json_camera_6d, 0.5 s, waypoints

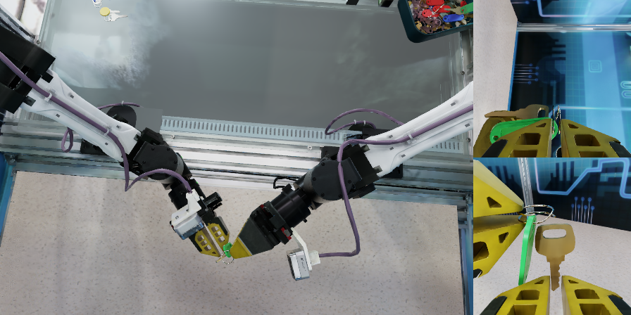R -30 165 545, 54 83 -15, -84 54 -6, 5. L -1 152 496, -79 60 -10, -2 -19 -98, 5. Camera 752, 0 -20 -98
{"right": {"position": [-0.030, 0.165, 0.545], "rotation": [-0.032, -0.161, -0.986, -0.842, 0.537, -0.060], "gripper": 0.005}, "left": {"position": [-0.001, 0.152, 0.496], "rotation": [0.611, 0.775, -0.161, -0.018, -0.190, -0.982], "gripper": 0.005}}

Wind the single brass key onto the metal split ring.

{"right": {"position": [-0.030, 0.165, 0.542], "rotation": [-0.041, -0.163, -0.986, -0.841, 0.538, -0.054], "gripper": 0.000}, "left": {"position": [0.000, 0.153, 0.501], "rotation": [0.612, 0.773, -0.169, -0.033, -0.189, -0.981], "gripper": 0.000}}
